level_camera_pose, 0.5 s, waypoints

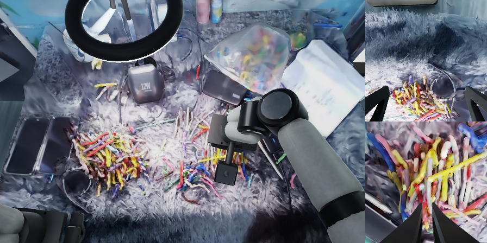R 85 637 211, 3 100 8, -97 1 24, 11. L -253 529 10, 2 100 3, -100 2 8, 89. Camera 683, -4 92 39, 100 5 0
R521659303503600508403501524011 L437632252502600503400502508089

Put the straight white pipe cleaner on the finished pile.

R521664302502600506403501524010 L437633252
